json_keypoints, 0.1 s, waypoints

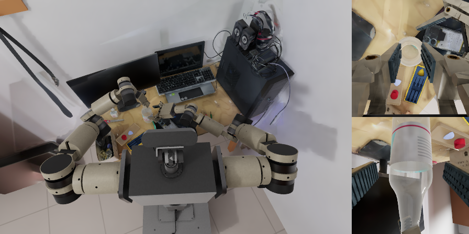R 462 125 141, 28 78 -56, -94 34 0, 76. L 472 151 222, 23 -16 -96, -58 -82 0, 26. Camera -188 -18 1236, 49 -1 -87, -5 -100 -2
{"right": {"points": [428.5, 31.8, 207.6, 507.0, 109.4, 140.6, 417.0, 141.5, 140.4]}, "left": {"points": [445.0, 170.0, 337.0, 458.9, 132.6, 221.5, 485.3, 170.1, 221.7]}}

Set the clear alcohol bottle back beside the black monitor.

{"right": {"points": [422.1, 15.1, 217.0, 500.1, 93.1, 149.7, 409.7, 124.3, 149.0]}, "left": {"points": [444.0, 170.0, 337.4, 465.4, 143.7, 221.9, 476.9, 160.1, 222.0]}}
